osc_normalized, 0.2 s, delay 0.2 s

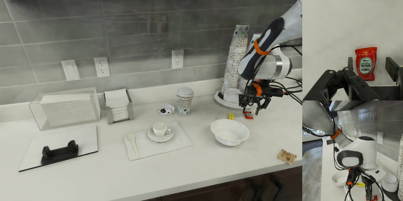R 463 -339 34, -1 0 -100, 85 53 -1, 57. Camera 219 508 527, 69 -54 -48, -64 -77 -5

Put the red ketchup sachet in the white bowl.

[0.002, 0.001, -0.035, 0.000, 0.000, 0.000, -0.30]
